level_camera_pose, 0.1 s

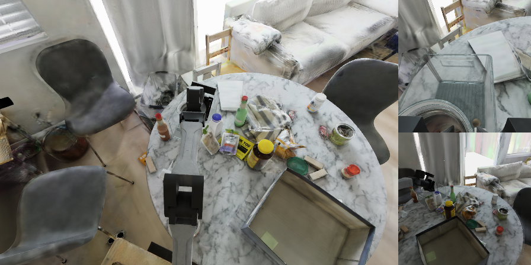R 4 654 514, 20 57 80, 95 9 -31, 32. Camera 771, -1 85 53, 100 1 0
R501663379520557580595509469032

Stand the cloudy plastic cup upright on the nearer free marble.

R502664378521558579595508469017
